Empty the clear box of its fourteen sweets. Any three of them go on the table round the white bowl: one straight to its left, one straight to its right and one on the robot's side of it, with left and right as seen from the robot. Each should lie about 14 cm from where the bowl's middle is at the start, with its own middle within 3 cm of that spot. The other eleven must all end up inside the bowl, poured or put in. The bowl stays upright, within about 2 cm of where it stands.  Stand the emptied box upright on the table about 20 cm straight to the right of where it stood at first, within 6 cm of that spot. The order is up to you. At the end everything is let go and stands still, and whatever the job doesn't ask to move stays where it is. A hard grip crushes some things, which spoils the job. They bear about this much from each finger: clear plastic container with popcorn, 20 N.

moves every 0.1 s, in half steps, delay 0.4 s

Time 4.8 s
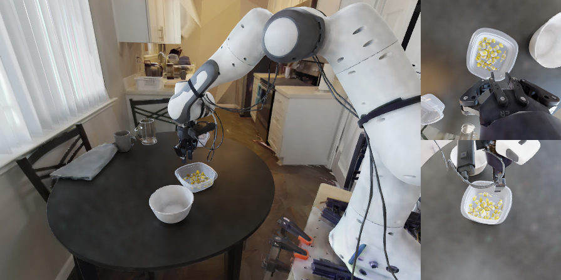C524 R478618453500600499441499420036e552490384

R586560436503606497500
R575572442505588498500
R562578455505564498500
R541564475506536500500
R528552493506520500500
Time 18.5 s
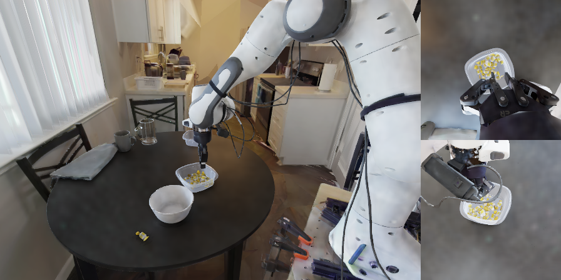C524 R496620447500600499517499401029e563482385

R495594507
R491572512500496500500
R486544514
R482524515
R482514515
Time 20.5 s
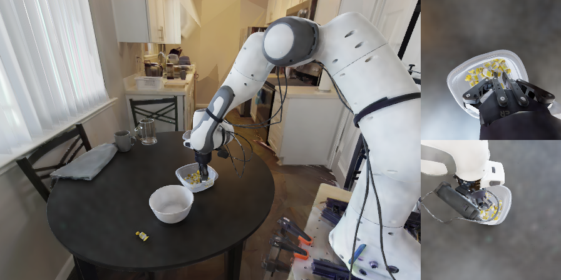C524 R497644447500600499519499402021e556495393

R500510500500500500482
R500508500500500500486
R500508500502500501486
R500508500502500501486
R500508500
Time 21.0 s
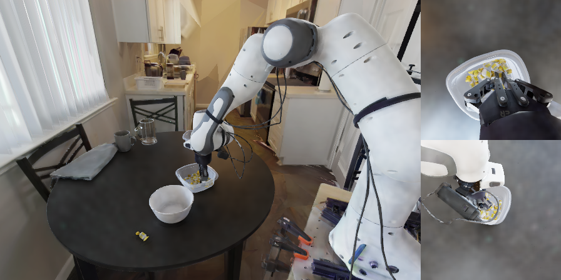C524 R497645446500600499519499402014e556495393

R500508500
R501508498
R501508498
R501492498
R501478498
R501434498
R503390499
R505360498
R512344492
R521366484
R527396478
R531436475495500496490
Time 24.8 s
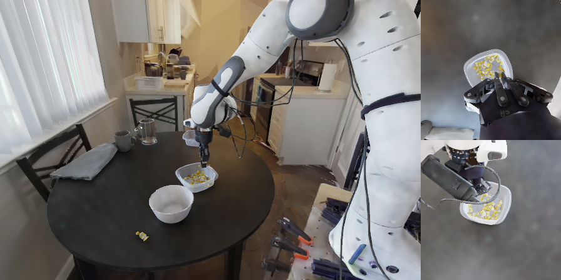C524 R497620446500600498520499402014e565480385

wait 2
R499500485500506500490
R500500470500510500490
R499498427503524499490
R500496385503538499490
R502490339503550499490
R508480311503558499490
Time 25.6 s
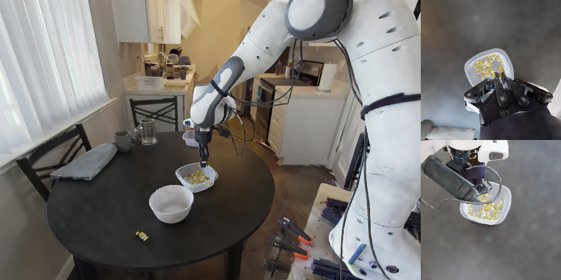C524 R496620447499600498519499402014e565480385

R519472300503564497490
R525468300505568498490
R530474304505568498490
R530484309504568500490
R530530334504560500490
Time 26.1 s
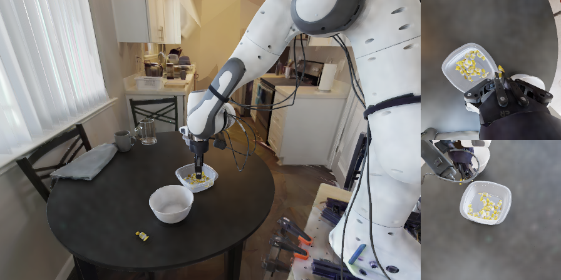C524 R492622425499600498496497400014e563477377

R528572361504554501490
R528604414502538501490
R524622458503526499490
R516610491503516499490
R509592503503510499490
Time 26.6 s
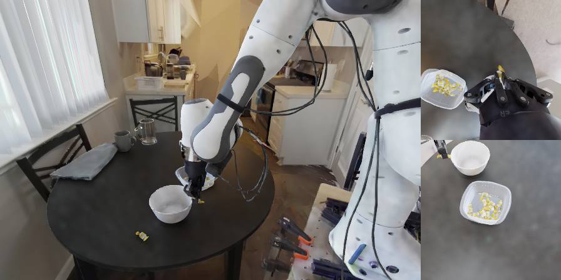C524 R492622389500600499460499408014e563472363

R500564504503508499490
R496542505502506501490
R495520502502506501516
R497508503502506501516
R497500501502506501516
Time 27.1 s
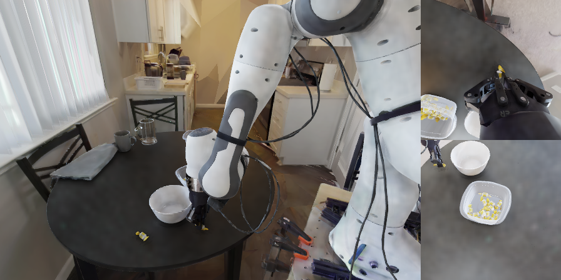C524 R496641380500600499450499414014e553480362

R500498500502506501508
R502482501
R503468499
R504422501
R505376504501506498500
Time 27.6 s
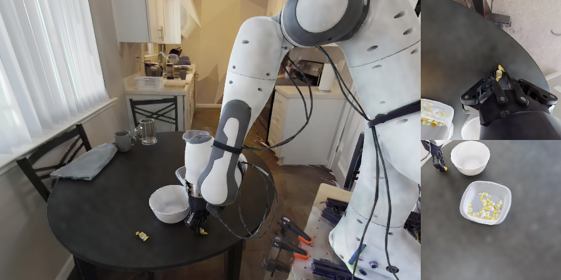C524 R495645380500600499449499414030e549483363

R507344539501524498507
R510326570501540496507
R513364616499564497506
R512410647499580497500
R503458670497590497500
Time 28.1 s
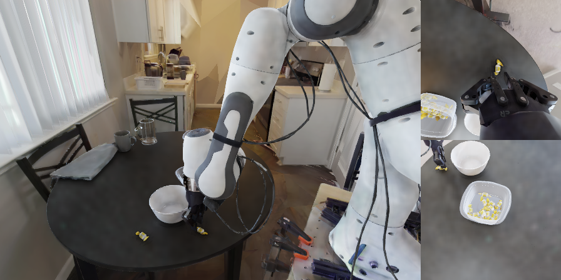C524 R492638382499600500447499415031e553480362

R495494681498596495500
R486512682498596495500
R478520680498594495500
R474522657498584495500
R475520638496574494500
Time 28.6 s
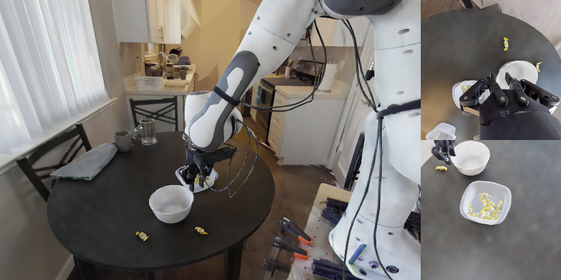C524 R492617407497600501417498444037e564471363

R478516599496554494500
R483512568498540495500
R489508536498524495500
R493504514498514495500
R497502501497508497500
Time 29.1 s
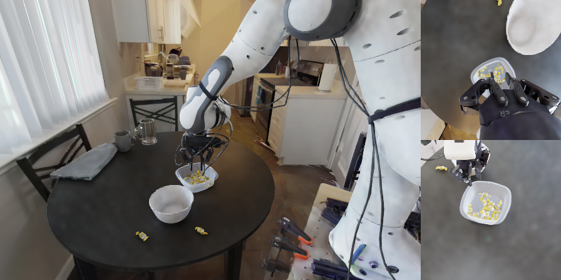C524 R489618438497600502400498494037e557479372

R501498498497506497500
R504498495497506497500
R506498496497504497500
R505498498
R504498500
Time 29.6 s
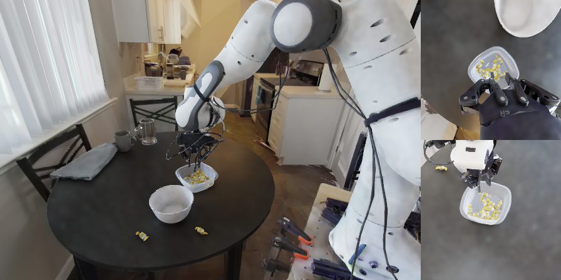C524 R487620445498600502400498506037e553484375

hold
hold
hold
hold
hold
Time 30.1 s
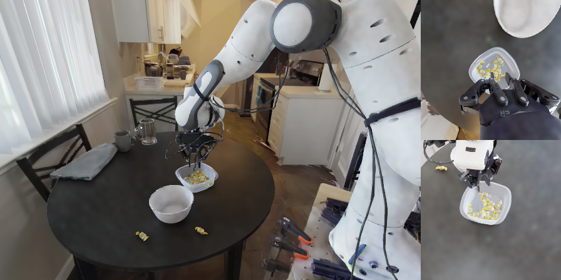C524 R487620445499600501400499508037e553484375

R500512500501500498492
R500524500501498498492
R501556503501498498493
R500582506500496500500
R497598509499494502500
R490602511500492504500
R487584512500492504500
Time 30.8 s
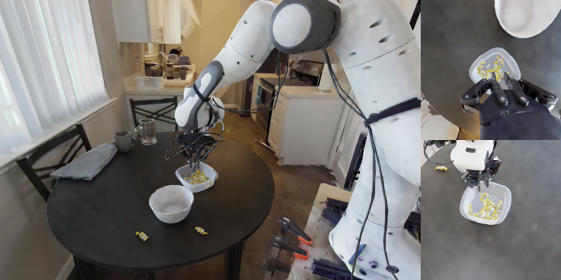C524 R488621445500600500400500508029e552485376

R487560512500492506500
R485532512500492506500
R486514510499494508500
R486504508499494508500
R487500506499494508500
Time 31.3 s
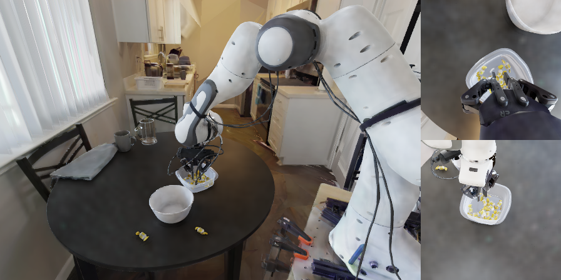C524 R490636444503600500400503507029e547493379

R490502505499494508500
R490502503500496506500
R493514502500496506500
R495526502
R498534499
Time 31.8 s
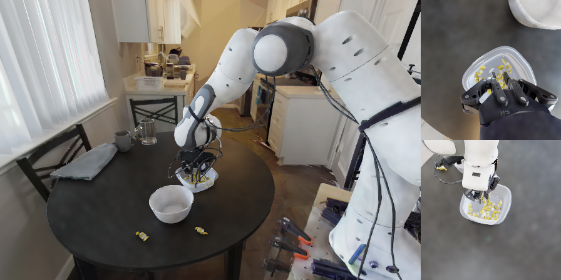C524 R489639445503600499400503506029e546496380

R500538500
R497532501
R497524503
R495516502
R497512503
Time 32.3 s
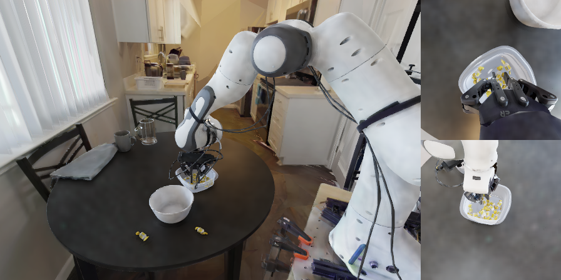C524 R488642445500600499400500505029e546497382

R497512501
R497512501
R497512501502500501471
R497512501502500501471
R499512502500500500474
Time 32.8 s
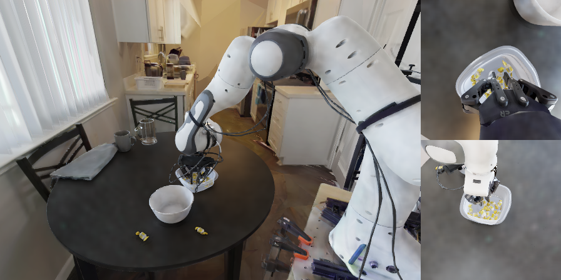C524 R488644445500600499400500504029e545499383

R502510501501500498484
R502508501501500498486
R502508501501500498486
R502508501501500498486
R502508501
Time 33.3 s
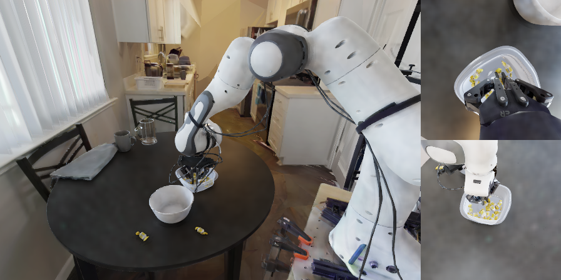C524 R487645445499600499400500504015e545499383

R502508501
R502508501
R502508501
R502492501
R502476501
R502434501
R504390501
R507360498
R514342492
R523364485
R531396480498500493490
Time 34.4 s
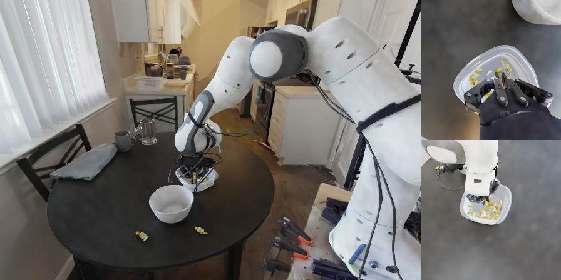C524 R486643446499600500400499504015e545498383

R534436476498502493490
R536464477499502491490
R533478480499502491490
R532482482499502491490
R529480485501502492490
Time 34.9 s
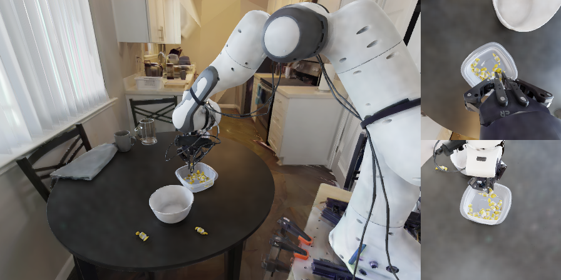C524 R483623448496600500400496503015e551489379

R527478484501502492490
R522478487500504494490
R515480488
R509486493
R505494498
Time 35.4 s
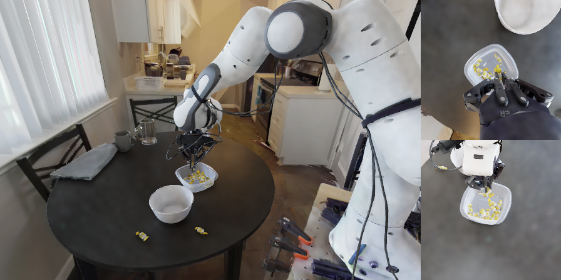C524 R485622447498600500400498503015e552487378

hold
R499506502
R497506503
R494506504
R494504504
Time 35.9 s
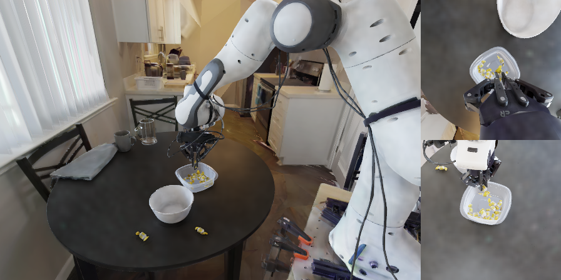C524 R488619445500600499400500505015e554484376

R494504504
R494504504
R494504504
R494504504
R494504504
R494504504
R494504504
R495502502
R497502503
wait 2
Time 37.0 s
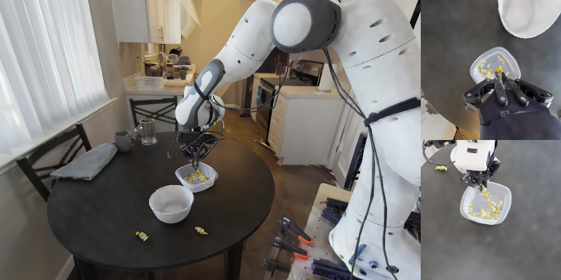C524 R488619445500600499400500505014e553484376

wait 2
R507498488499494502490
R513496475499490504490
R531494439499474508490
R552490406498460512490
R575490366497444518490
R591488340494436521490
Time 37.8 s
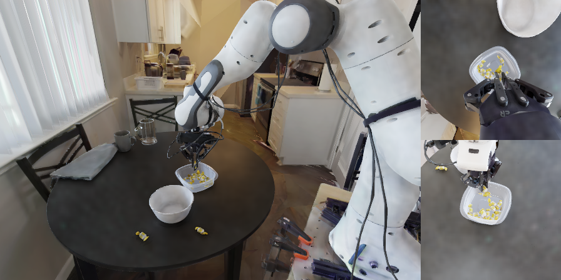C524 R488620446500600500400500504014e554484376

R587526345494440521490
R579562363496448518490
R556590408500464513490
R533604446500478506490
R515592478500488504490
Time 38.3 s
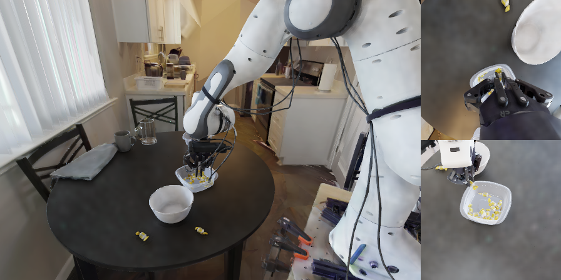C524 R493623429493600498403493478015e558479374

R505578493501494503490
R499556502
R494538504
R494520504500496504516
R496508505499496504516
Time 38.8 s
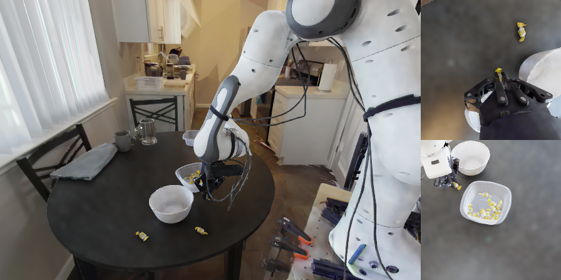C524 R501638414488599495409487461015e558481377

R500502504499498502516
R502500505499498502507
R506484502
R510468502
R517420506
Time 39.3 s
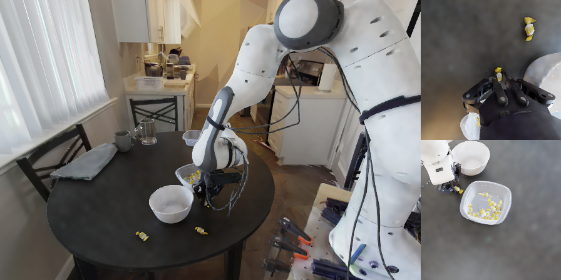C524 R500645414488599495409487461027e555486381

R526374512
R541342545495494509518
R555326571490492515518
R566362614485488524515
R571404648480486531506
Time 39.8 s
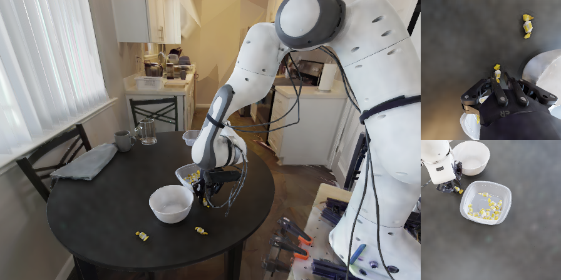C524 R499642415487599496409486461030e557484381

R563456664478484537500
R543492672477482538500
R520520653478484537500
R504538634481484534500
R489542594485488524500
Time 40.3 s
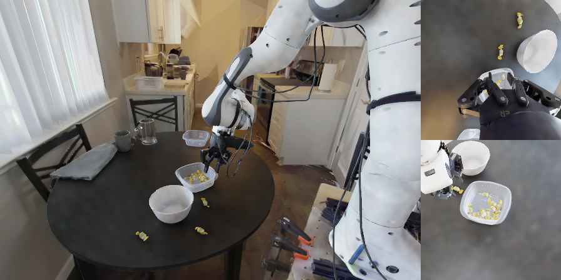C524 R507618436475596489413473459048e573473381

R481538563489490519500
R476522531493492512500
R476508513495494509500
R480498501497496508500
R487494495498496506500
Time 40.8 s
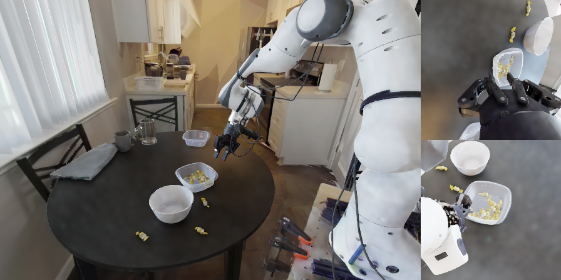C524 R515619462459588477423453457048e580482398

R493494495
R496494494
R498496495
R500498496
R501498498
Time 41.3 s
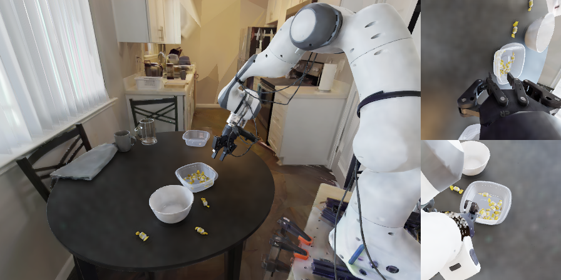C524 R513622466457587475425450456048e579486403

hold
hold
hold
hold
R495510496
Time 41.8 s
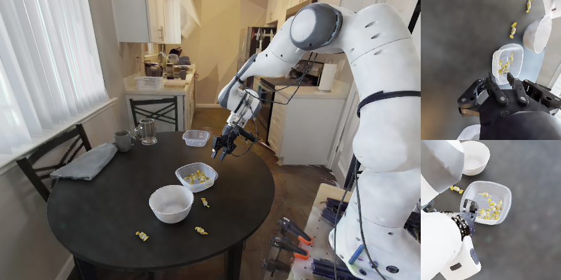C524 R512621465456586473427448456048e579487403

R489520494
R480544486
R468566482
R465574485
R466576489
R466572494
R467566496505502498500
R472556500505502498500
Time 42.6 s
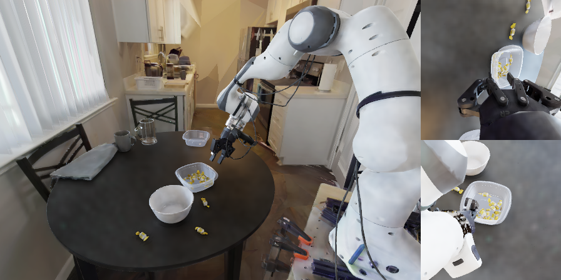C524 R510625462455585471427447456048e578489404

R478546502505502498500
R487532506505502498500
R492522510505502498500
R496514511507502498500
R497510509508502496500
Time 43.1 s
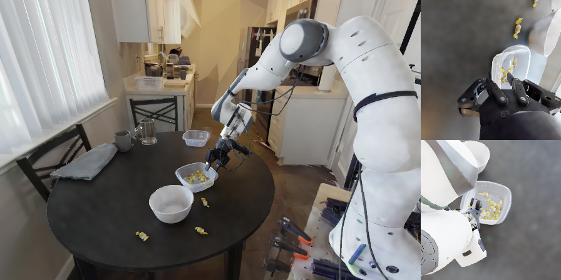C524 R504636458455584471428446457048e575495408

R499510508506502496482
R498510506506502496482
R499508504503502497485
R501508503503502497495
R502504501
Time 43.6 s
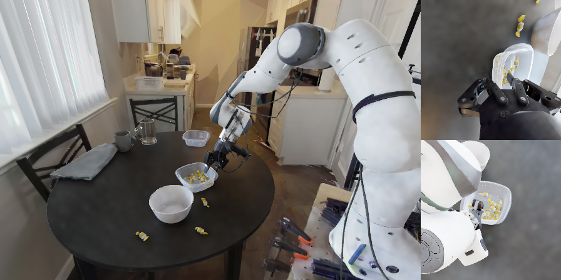C524 R503638459455584471427446457047e574497409

R504502501
R504500500
R504498500
R504498500
hold
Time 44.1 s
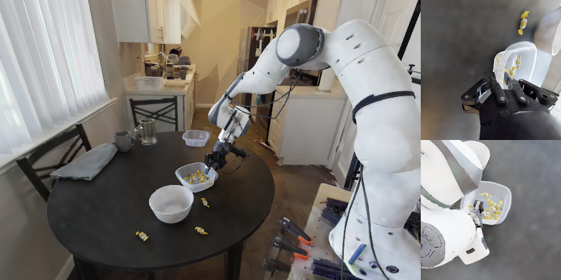C524 R502640459456586473427448456030e573498409

hold
hold
hold
R501498498498500499486
R501498498500500500486
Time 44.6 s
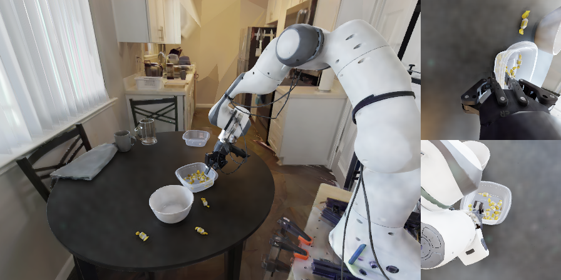C524 R503640460456586474426449456030e573498408

R501498498500500500489
hold
hold
hold
hold
hold
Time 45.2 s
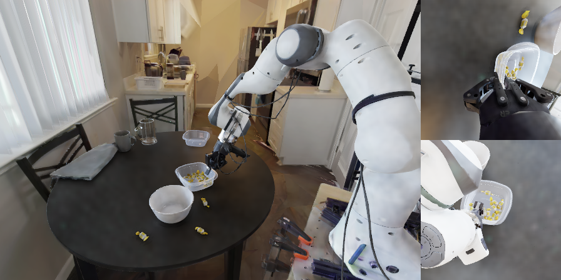C524 R503640460456586474426449456017e572498408

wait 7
R500484500
R499470502
R499440502
R500416500
R501418496
R505428493
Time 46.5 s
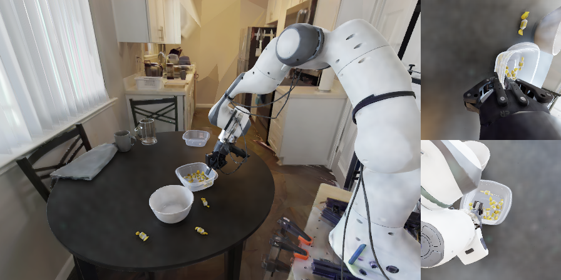C524 R503639459456586474426449456017e573497408

R510456491
R512480492497496497500
R512496492495496496500
R508504495495496496500
R506504496497496497500
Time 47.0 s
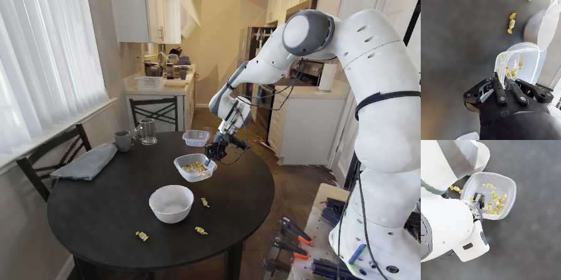C524 R502627461454585476426448457017e575490404

R505502498
hold
hold
hold
R496500505
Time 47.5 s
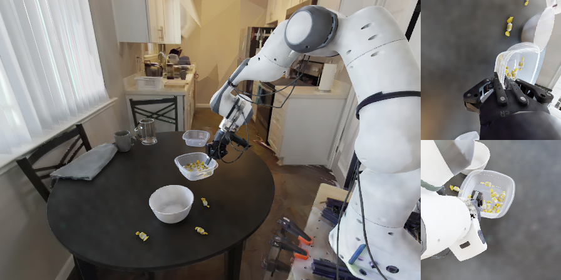C524 R503626459455586475426448457017e575488402

R496498505
R496500505
R497500503
hold
hold
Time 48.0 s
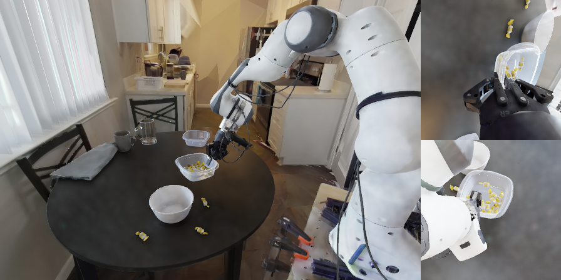C524 R503626459456586473426449456017e575488403

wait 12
R494492498501498498500
R489482494503494497500
R478456485507486492500
R467432475509478486500
R450396462516466480500
R439368452520458475500
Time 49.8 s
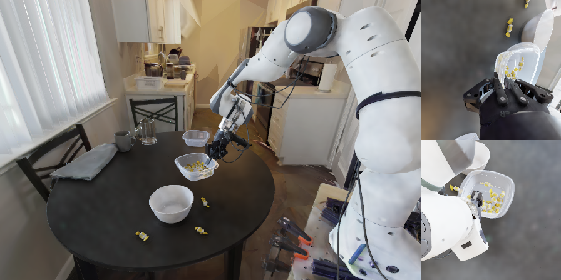C524 R503626459456586473426449456017e575488402

R431364445526446469500
R430374442530438466500
R438404447532438465500
R448434457530440466500
R455458466530442466500
